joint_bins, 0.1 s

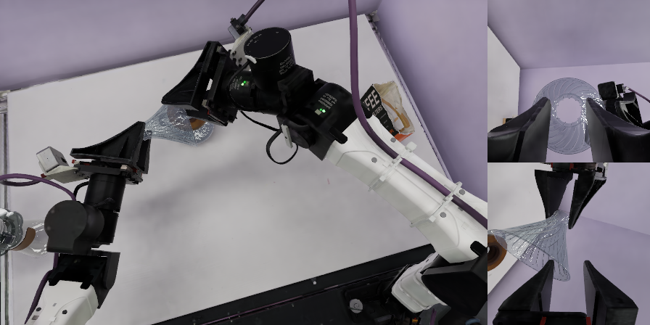R joints 29 104 100 -19 -21 67, 416 35 330, 57 74 -35, 0 42 91, 38. L joints -20 82 39 44 0 -89, 407 118 279, 94 -35 4, -4 0 100, 34. Camera 138 -3 781, 31 -8 -95, -25 -97 0

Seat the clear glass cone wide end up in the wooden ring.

128 128 127 129 128 128 96 128 128 128 128 128 128 0
